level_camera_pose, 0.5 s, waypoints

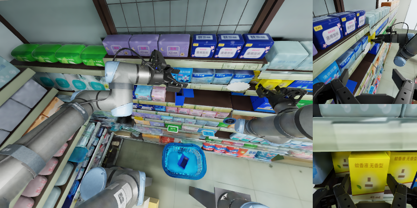R 592 562 457, 19 21 96, 98 0 -19, 77. L 84 383 384, 89 41 23, 25 0 -97, 87. Camera 765, -8 83 55, 100 10 0
R648640364519521596598500481077 L521596346589541523525500403087

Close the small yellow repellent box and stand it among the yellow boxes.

R647641359519521596598499480077 L521596346589541522525500403088
